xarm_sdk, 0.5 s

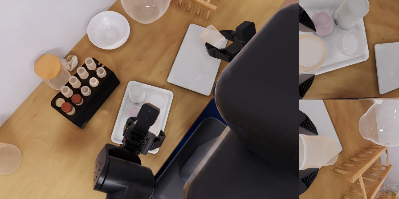R 244 -350 45, 80 -17 -58, -21 -98 0, 63. L 230 41 44, 8 -48 -87, -99 -17 0, 78. Camera 140 150 951, 16 -20 -97, -78 -62 0
right.set_servo_cartesian([243.9, -349.9, 44.8, 179.7, -54.7, -11.6])
right.set_gripper_position(571)
left.set_servo_cartesian([230.3, 40.8, 44.1, 179.9, -29.4, -80.0])
left.set_gripper_position(704)

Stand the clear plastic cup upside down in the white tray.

right.set_servo_cartesian([246.1, -316.3, 106.4, 192.2, -50.7, -13.8])
right.set_gripper_position(436)
left.set_servo_cartesian([233.2, 41.5, 93.5, 179.0, -32.5, -81.2])
left.set_gripper_position(706)
